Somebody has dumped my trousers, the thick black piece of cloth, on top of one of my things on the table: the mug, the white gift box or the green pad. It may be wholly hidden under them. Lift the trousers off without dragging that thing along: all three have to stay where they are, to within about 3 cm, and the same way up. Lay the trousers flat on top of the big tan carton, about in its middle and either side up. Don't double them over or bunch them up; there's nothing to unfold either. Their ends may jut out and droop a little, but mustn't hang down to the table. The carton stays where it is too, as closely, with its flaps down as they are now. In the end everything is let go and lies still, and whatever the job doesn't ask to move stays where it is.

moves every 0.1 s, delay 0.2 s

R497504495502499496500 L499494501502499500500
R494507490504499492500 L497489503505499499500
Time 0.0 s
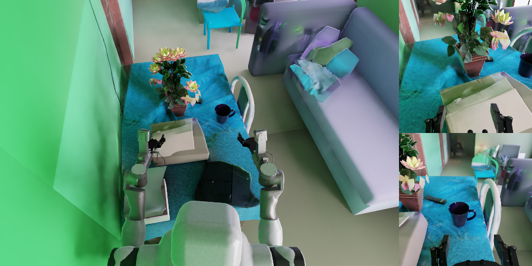C555 R563738420482524595598500519070e578767288 L451743420514528595599501485071e437767289

R490514484504498487500 L496482504508498499500
R488516480505497485500 L494480504509497499500
R486518477506497483500 L494479504509497498500
R485520476506498483500 L494478504509497498500
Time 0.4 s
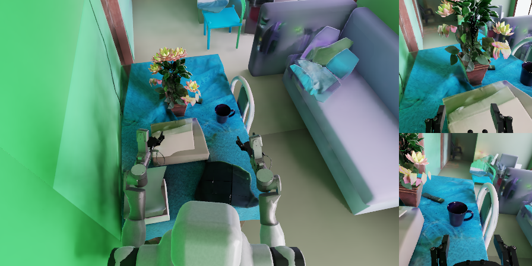C555 R560740415483518597596482520070e582767281 L450736422512518598599501488071e438767289

R484522473505497483500 L493477503510497499500
R484522472505497482500 L493477502510497499500e497500499
R484522470505498482500 L492479501509497499500e496499499
R483523469504498483500 L494480501509498499500
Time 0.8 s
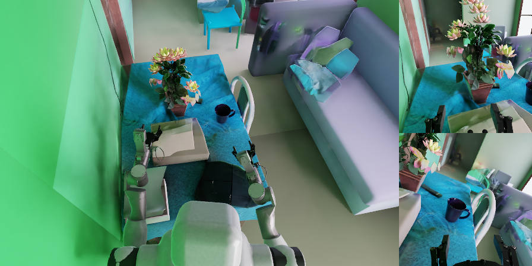C555 R555747405485512598588456518070e589765268 L447726423508503600600501492071e439767289

R488516479501498490500 L496488500506499499500
R489515479501498490500 L495489499505498499500
R489513474504499486500 L494483499507497499500
R488515478502499490500 L495487499506498500500
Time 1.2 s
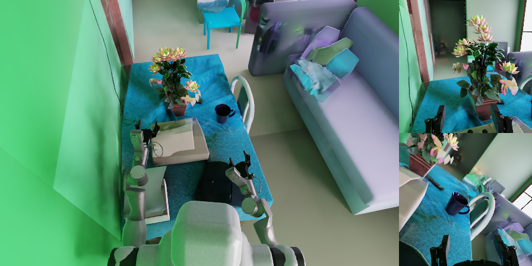C555 R551753395486508599577439516070e595762258 L445719423505492600600501495071e438767288

R489513477502499490500 L495487499506498500500e494499500
R489512472503499486500 L493483498508497500500e493499500
R489512476501498489500 L497487498506499500500
R490512475501499489500 L498490498504499500500
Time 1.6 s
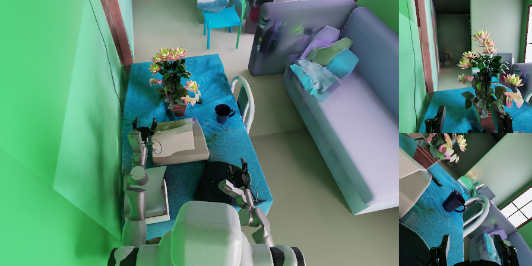C555 R547757385487505599564425512070e598758252 L443712422502481598600501498071e438767288

R490510470502500486500 L496488498505498500500
R489512475500499490500 L496489498505499500500
R490511475500499489500 L498493499503499499500
R491510470502500485500 L498495500502499499500
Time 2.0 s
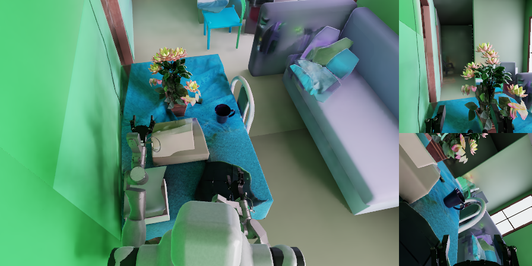C555 R544761375487504599551415511070e602753246 L442707421500475597600501500071e437767288

R491510475500499490500 L499496500e495499501
R492511475499499489500 L499498500e494499500
R493510470500500484500
R493509478499499490500
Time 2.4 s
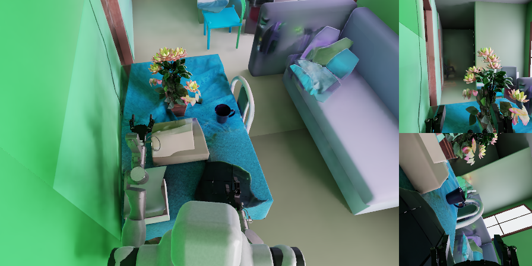C555 R542764365488503599534406507070e605749243 L441706421499473596600500501071e437767289

R493511478498499490500
R493513472498500484500
R491524469493499485500
R492530473491498488500
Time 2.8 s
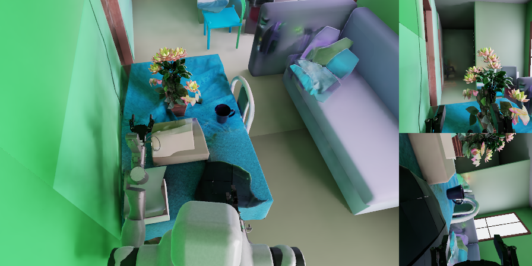C555 R540767357489505599517402507070e607746241 L441706421499473596600500501071e436767289

R496520483494499493500
R498522489492499495500
R499525492491499496500
R499523493492499497500e496500496
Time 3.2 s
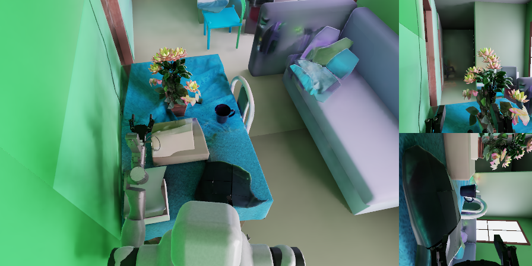C555 R538777347489518598501402519070e609744239 L441706421499473596600500501071e436767289

R499514496495500498500e495501495
R501513498495501499500
R501513499495500499500
R501512500495500499500
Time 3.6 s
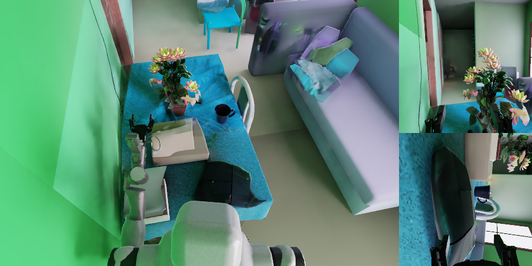C555 R538785345489528595498404528070e608744238 L441706421499473596600500501071e436767289

R501510500496500499500
R500508500497500499500
R500506499
R500506500498500500500
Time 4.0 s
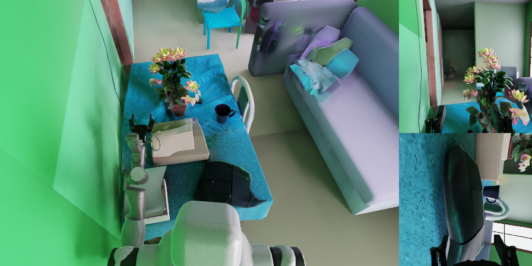C555 R538789345490534594496406533070e608745239 L441706421499473596600500501071e436767289

R500507500497500500500
R500507500497500500500
R500503500
hold
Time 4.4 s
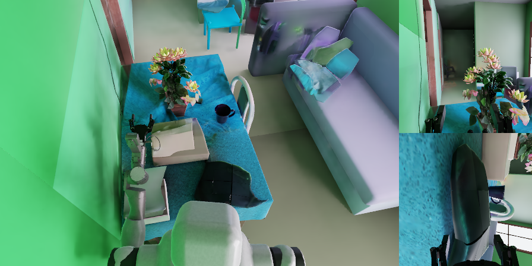C555 R538791345490537592496407537070e608745239 L441706421499473596600500501071e436767289

hold
hold
R499503506
R499505512
R499505519
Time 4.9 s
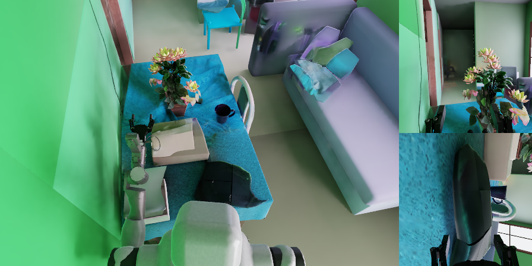C555 R538792345490537592496407537070e607746240 L441706421499473596600500501071e436767289

R498503523
R499501517
R500499515
R499499515
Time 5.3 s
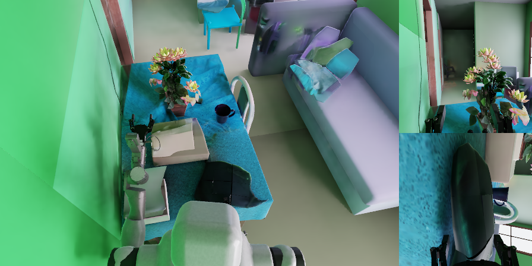C555 R537794352490537592496407537070e605750243 L441706421499473596600500501071e436767289

R500498516
R500499512
R500499509
R499499508
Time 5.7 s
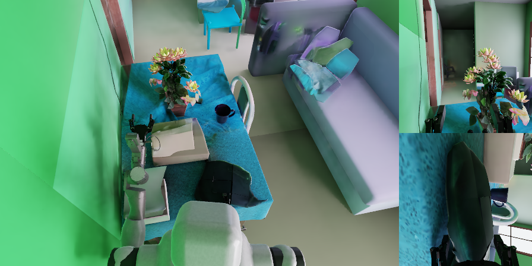C555 R537794357490537592496407537070e604752246 L441706421499473596600500501071e436767289

R500499507
R500499503500500500484
R500500499500500500484
R500499498500500500474
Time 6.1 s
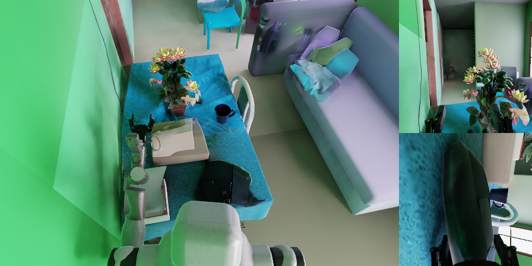C555 R536794359490538592496407538065e603753247 L441706421499473596600500501071e436767289

R501499496500500500483
R501499496500500500474
R501500495500500500482
R501501497500500500464
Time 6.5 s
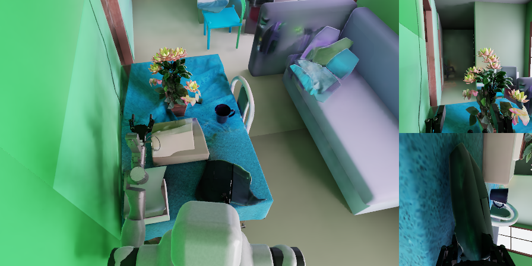C555 R536793359490538592496407537036e604753247 L441706421499473596600500501071e436767289

R501502498500500500471
R501503498499500500478
R501502499499500499480
R501501499500500500481
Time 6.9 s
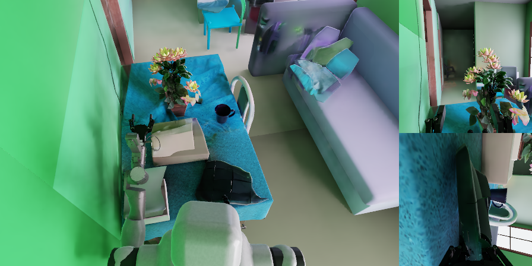C555 R536793358489537592496407537020e604752247 L441706421499473596600500501071e436767289

R500501499500500500481
hold
hold
hold
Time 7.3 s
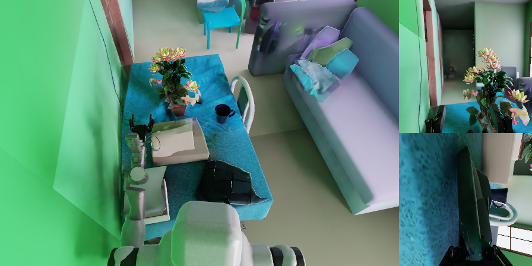C555 R536793358489537592496407537020e604752247 L441706421499473596600500501071e436767289

hold
R503493500505500500490
R506486499509501501490
R512479498512501501490
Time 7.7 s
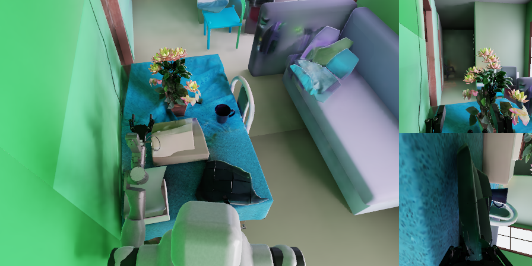C555 R537793358489536593496407536020e604752246 L441706421499473596600500501071e436767289

R517474498514501501490
R522470498512500500490
R524466498510500500490
R520456502512499501490
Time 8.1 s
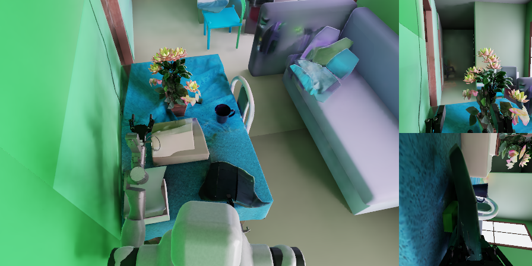C555 R543784357490519598499402519020e608747243 L441706421499473596600500501071e436767289

R515450505512498501490
R508447513512497501490
R503447520512496501490
R500450529510495501490
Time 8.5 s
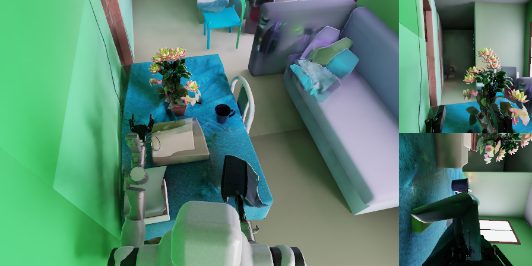C555 R549767359488506599500400506019e615741243 L441706421499473596600500501071e436767289

R498452535508495500490
R497454540507495500490
R496456544507495500490
R495459544506496500490
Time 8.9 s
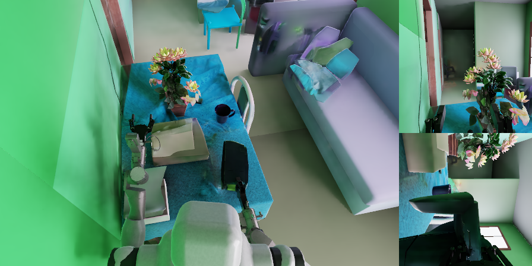C555 R548753371480499598501400499019e617743251 L441706421499473596600500501071e436767289

R496461543505496500490
R497468532505497501490
R500474522505499500490
R499485510503499500490
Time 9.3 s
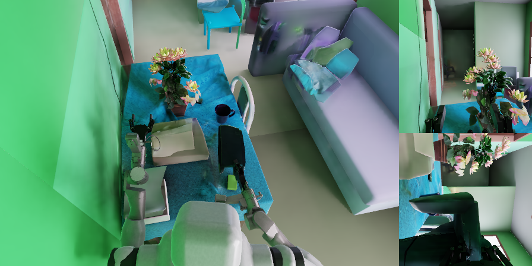C555 R546742387475496597502400496019e617747262 L441706421499473596600500501071e436767289

R500489504
R500491501
R501491501
R500491500
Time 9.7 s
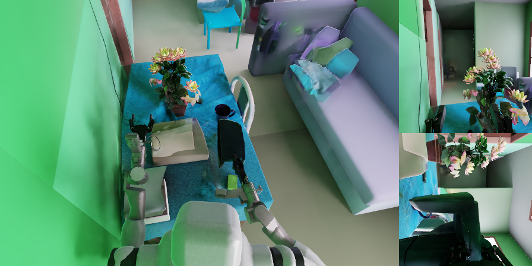C555 R545741389474496596502400496019e616749265 L441706421499473596600500501071e436767289

R500491500
R500493500
R500495500
R500497500
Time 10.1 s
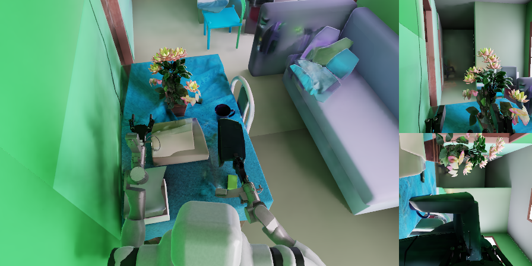C555 R545739389474494596502400494019e616749266 L441706421499473596600500501071e436767289

hold
hold
hold
hold
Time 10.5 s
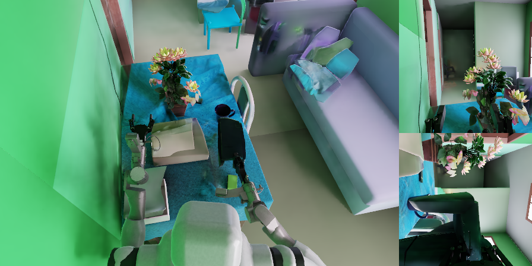C555 R545739389474493596502400494019e616749267 L441706421499473596600500501071e436767289

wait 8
R489500508501499500490
R479500516501498501490
R472501521501497501490
R471500523502496501490
R473500521501497501490
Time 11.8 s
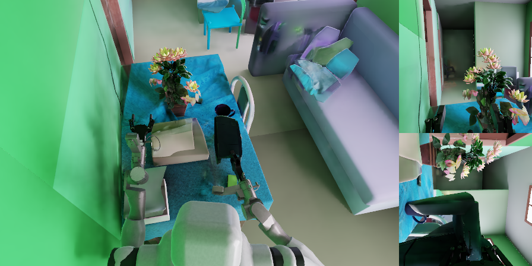C555 R540738393472492596502400492019e612753270 L441706421499473596600500501071e436767289

R474500521501497501490
R471499522501496501490
R470499523502497500490
R469500522502497500490
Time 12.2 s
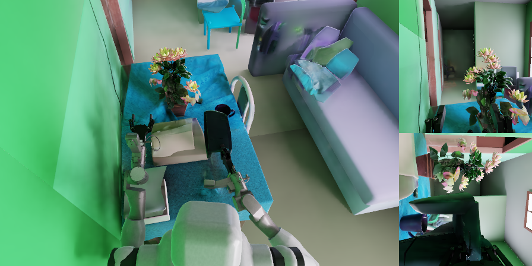C555 R527738403467489594504401490019e603759282 L441706421499473596600500501071e436767289

R468502521501496501490
R469501520501497501490
R467502517501498501490
R464505513501498501490
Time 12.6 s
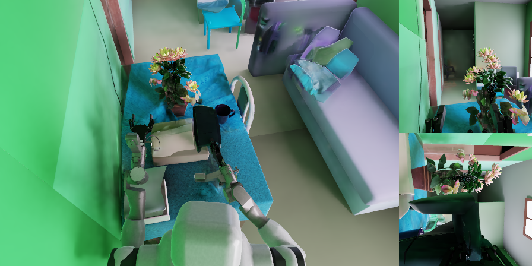C555 R515738411463487592505401488019e594762291 L441706421499473596600500501071e436767289

R466507510
R466509506499498501490
R464510503
R463510501
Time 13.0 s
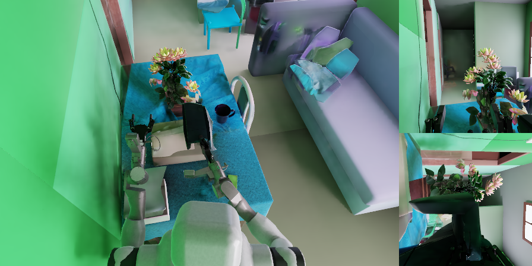C555 R502740415461486591506401487019e584763297 L441706421499473596600500501071e436767289

R463510500500498502490
R462511499500498504490
R465512498499498504490
R464511498498497504490e480498510
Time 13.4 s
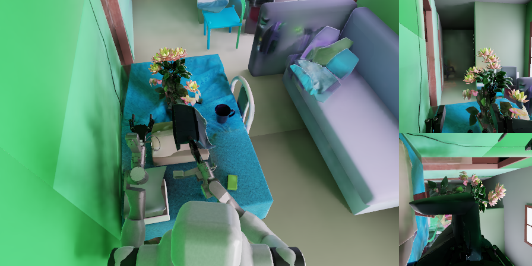C555 R489744415460484590509401487019e574764301 L441706421499473596600500501071e436767289

R463511499498497505490e480496512
R466508498499497504490
R466509498499497506490
R464510500498497507490
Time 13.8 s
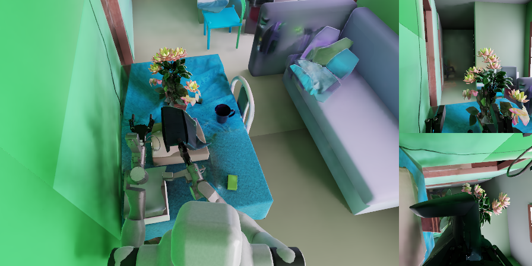C555 R476747414458483589516402489019e565763303 L441706421499473596600500501071e436767289

R468510499498497506490e480493511
R468509500498497506490e482491514
R465509500499496505490
R469507499499496504490
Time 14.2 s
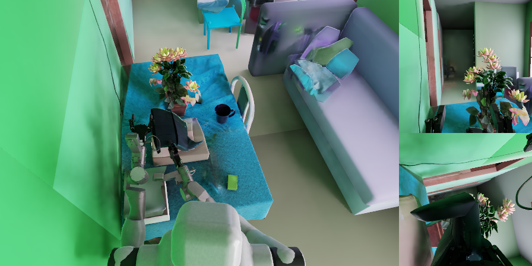C555 R464751414457481588527404492019e556761306 L441706421499473596600500501071e436767289

R475508499498497501490
R478509500498498499490e494487519
R479508499
R484503499500498498490
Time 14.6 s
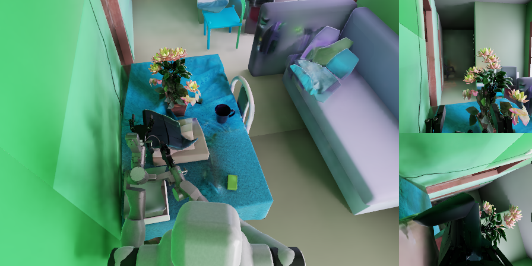C555 R454754414455481587531405496019e549757310 L441706421499473596600500501071e436767289

R488505499500498494490
R490508499499499492490
R491509499499499492490
R493507499500499493490
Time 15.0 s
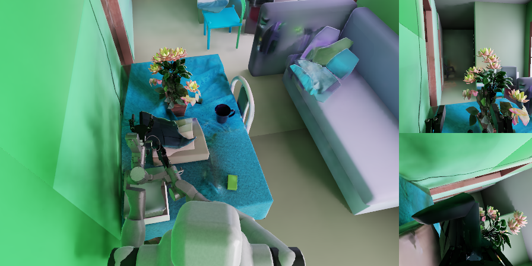C555 R450756414453484587525403496019e549753316 L441706421499473596600500501071e436767289

R495508499500499491490
R497510499499499489490e508491513
R499507500500500491490e508492513
R499505500501500493490
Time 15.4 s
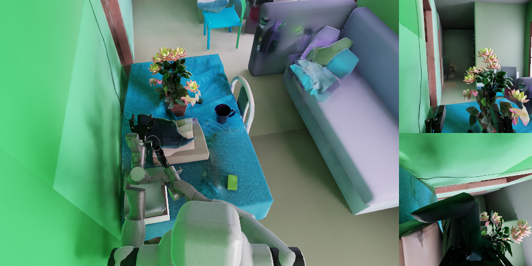C555 R448758414450490586514401497019e550752318 L441706421499473596600500501071e436767289

R499506500500500494490
R500506500499500496490
R501504500
R501504500
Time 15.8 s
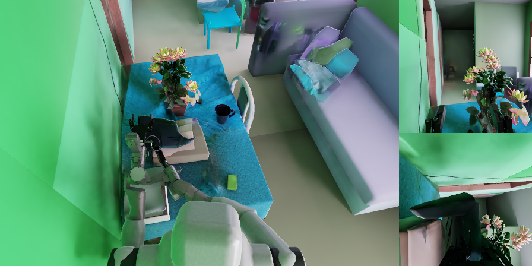C555 R448759414449493586507400495019e551750321 L441706421499473596600500501071e436767289

R501504500
R500504500
R500503500
R501502500
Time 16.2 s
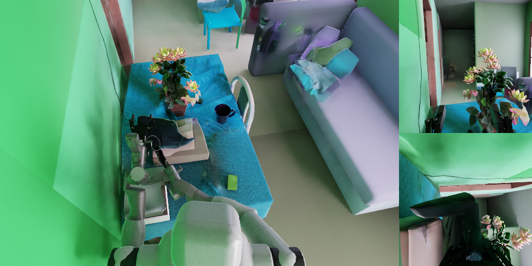C555 R448759414449493586507400496019e552750321 L441706421499473596600500501071e436767289

hold
hold
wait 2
R504505500499500498490
R507510500498501496490
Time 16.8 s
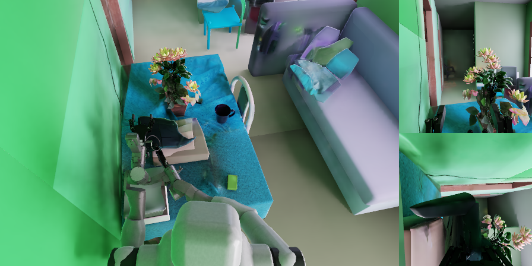C555 R448760414450494586506400496019e552750321 L441706421499473596600500501071e436767289

R517510502498503497490
R523508503499504498490
R528507504499505498490
R528506504498505499490
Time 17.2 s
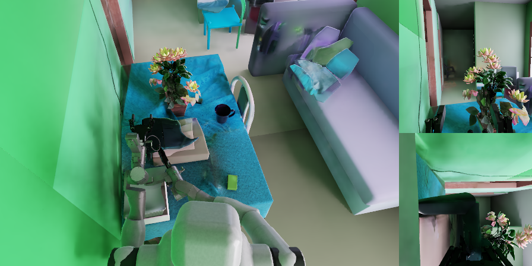C555 R454763415452498588502400498019e556750322 L441706421499473596600500501071e436767289

R520504503498504500490
R517505503497503499490
R517506503496503498490e513496506
R517505504496503498490e513494507
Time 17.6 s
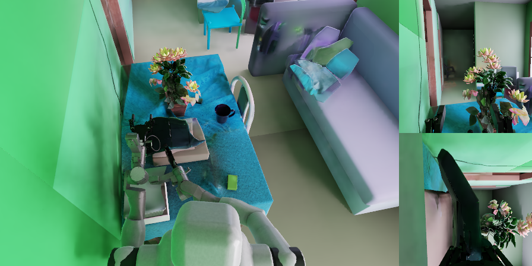C555 R461764416457500590500400501019e561751322 L441706421499473596600500501071e436767289

R512502504497502498490
R510504503495501498490
R509506502494501497490
R509505503494501497490
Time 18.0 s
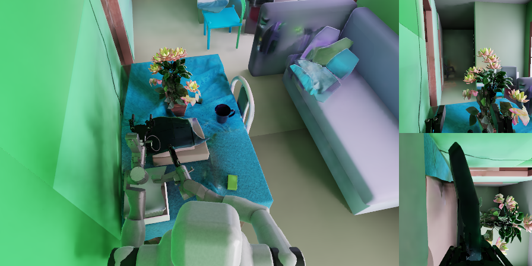C555 R466766417459507591498400507019e565749324 L441706421499473596600500501071e436767289

R508504502494501497490
R507503502494500497490
R506503502494500497490
R504502502497500499490
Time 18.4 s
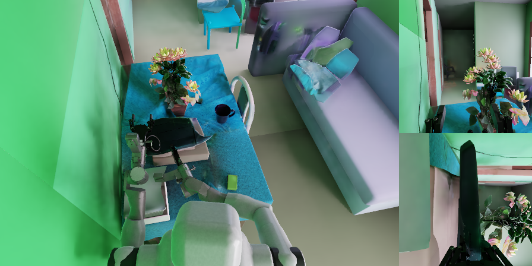C555 R468768418460516590494401515019e568748326 L441706421499473596600500501071e436767289

R503501501
R502502501
R502502501
R501502500
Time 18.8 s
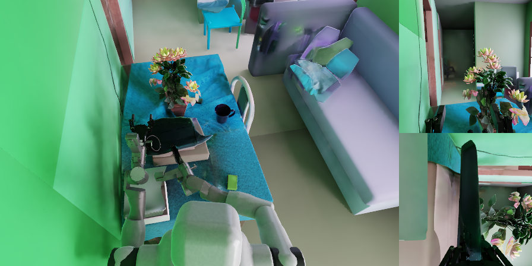C555 R469768418460520590492402518019e569746327 L441706421499473596600500501071e436767289

R501502500
R501502501
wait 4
R501500500500500500540
R500500500500500500540
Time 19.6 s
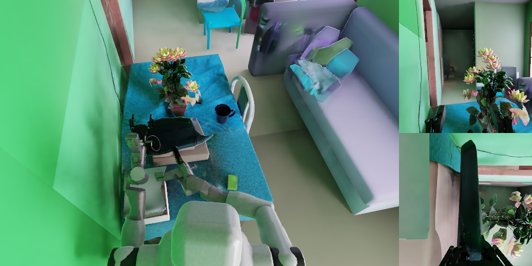C555 R470768418460520589492402519019e569746327 L441706421499473596600500501071e436767289

R500500499500500500540
R499499499500500500524
R498499499500500500511
R498499499
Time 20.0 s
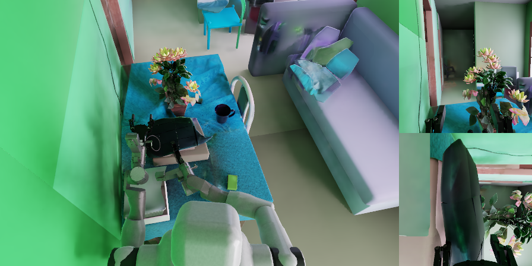C555 R470769419461520590492402519066e569746327 L441706421499473596600500501071e436767289

R498499499
hold
hold
R503499490
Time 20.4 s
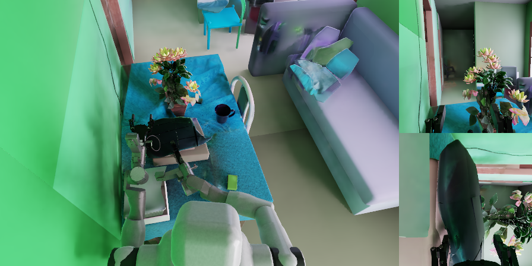C555 R470768418461520590492402519069e570747327 L441706421499473596600500501071e436767289

R506499481
R510501474
R511501474
R509501479
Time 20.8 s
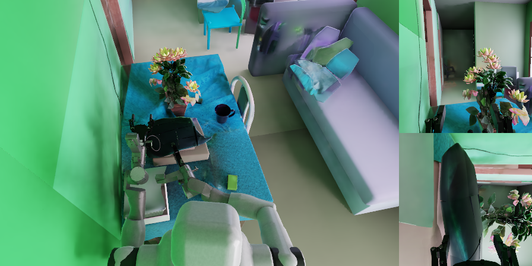C555 R472767412461520590493402518069e573747326 L441706421499473596600500501071e436767289

R509495480
R510489478
R507487483
R504488491
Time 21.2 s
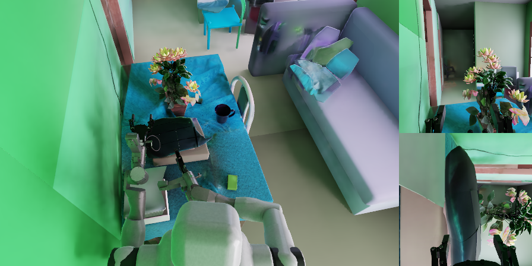C555 R476765403461520590493402519069e579748324 L441706421499473596600500501071e436767289

R503494497e503503496
R502499500e501505495
R502503500
R501502500
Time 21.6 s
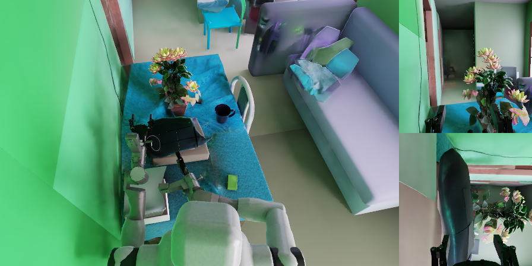C555 R477761401461520590492402518069e581747324 L441706421499473596600500501071e436767289

R501502501
R502502501
hold
hold
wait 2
